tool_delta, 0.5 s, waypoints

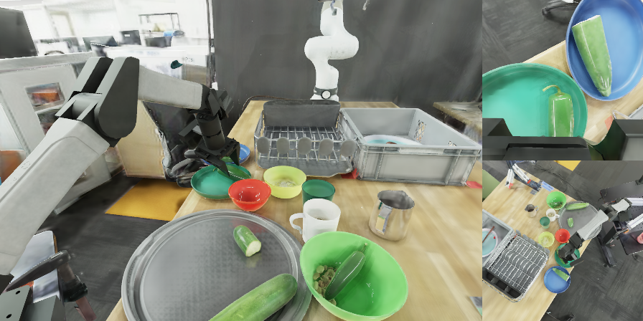R -43 359 649, 9 92 38, 60 -36 72, 47. Camera 405, -2 46 89, 100 5 0

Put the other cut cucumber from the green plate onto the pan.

R503501524499501500501
